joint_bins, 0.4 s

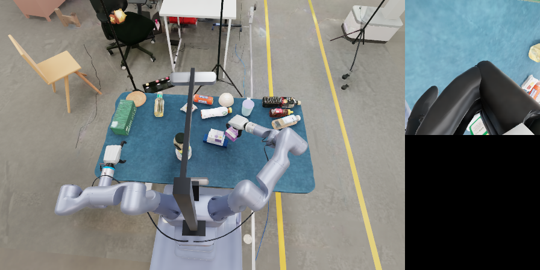R joints 60 -52 -2 -82 -107 37 32, 454 -217 175, -26 26 -93, 71 70 0, 61, tips -22 87 127, -37 138 142, -32 79 89, -45 82 71, -59 81 57. L joints -3 -66 -5 -92 90 82 6, 321 416 173, 45 -28 -85, 88 -5 48, 93, tips -1 76 138, 13 156 144, 18 81 91, 33 83 75, 50 82 65. Camera -190 -37 1274, 50 0 -87, 0 -100 0

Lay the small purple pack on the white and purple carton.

165 114 105 176 81 168 186 43 128 128 128 128 128 128 128 128 128 128 128 128 128 128 128 128 128 128 128 128 128 128 248 128 128 128 128 128 128 128 128 128 128 128 128 128 128 128
